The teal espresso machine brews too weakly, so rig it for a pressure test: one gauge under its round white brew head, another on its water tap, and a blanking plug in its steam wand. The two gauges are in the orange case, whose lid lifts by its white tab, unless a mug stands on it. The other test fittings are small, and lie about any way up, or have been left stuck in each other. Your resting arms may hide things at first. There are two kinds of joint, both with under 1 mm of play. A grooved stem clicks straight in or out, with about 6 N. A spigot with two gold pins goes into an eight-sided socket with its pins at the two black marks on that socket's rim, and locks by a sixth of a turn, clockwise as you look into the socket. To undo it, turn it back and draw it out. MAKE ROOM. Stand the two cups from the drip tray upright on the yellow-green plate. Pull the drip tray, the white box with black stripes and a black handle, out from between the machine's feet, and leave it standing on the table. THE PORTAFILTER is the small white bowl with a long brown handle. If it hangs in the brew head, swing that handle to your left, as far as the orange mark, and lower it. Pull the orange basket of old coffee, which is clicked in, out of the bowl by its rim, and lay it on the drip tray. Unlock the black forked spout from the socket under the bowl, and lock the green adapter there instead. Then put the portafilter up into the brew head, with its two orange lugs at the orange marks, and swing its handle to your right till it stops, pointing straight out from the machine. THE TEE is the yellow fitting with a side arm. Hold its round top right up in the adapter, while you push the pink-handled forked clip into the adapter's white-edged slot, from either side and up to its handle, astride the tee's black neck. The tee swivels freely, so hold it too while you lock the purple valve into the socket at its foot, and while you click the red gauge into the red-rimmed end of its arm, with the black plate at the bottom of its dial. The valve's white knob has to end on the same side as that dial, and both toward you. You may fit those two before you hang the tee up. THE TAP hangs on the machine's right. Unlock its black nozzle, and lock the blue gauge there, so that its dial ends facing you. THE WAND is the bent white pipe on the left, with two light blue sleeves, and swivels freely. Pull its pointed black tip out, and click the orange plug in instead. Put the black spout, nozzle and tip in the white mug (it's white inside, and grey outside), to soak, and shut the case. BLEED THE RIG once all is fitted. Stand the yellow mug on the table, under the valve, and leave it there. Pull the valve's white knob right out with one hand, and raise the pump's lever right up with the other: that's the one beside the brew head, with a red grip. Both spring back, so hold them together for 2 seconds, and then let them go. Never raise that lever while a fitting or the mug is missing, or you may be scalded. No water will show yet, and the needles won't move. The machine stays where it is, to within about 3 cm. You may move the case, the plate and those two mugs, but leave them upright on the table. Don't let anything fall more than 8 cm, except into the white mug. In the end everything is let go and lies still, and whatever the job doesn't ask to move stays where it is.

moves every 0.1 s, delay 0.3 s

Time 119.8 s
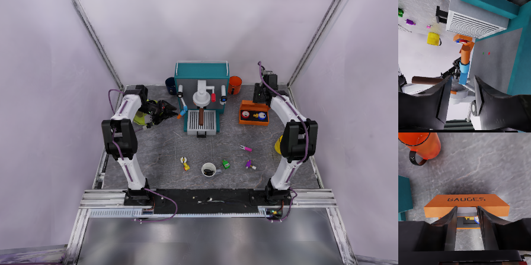C560 R578703419507569572600500491036 L464695392574567506477517596038

R499507515496501500500
R500508516497501500500
R500508517497501500500
R500508516
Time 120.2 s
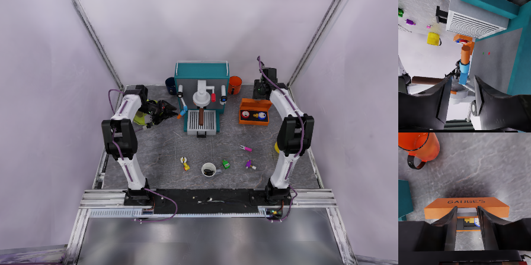C560 R579703424507574567600500491036 L464695392574567506477517596038

R499508517498500501500
R499508517498500501500
R499508515
R499507512
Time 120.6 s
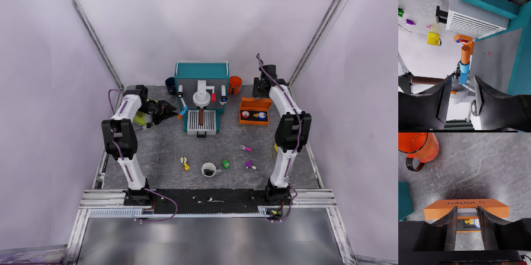C560 R579703426506577564600499491036 L464695392574567506477517596038

R499507509
R499506508
R499506508
R499506507
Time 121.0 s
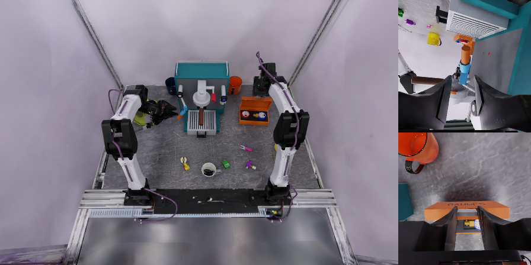C560 R579704428506578562600500491036 L464695392574567506477517596038

R500505505
R500504503
R500504500
R500503499
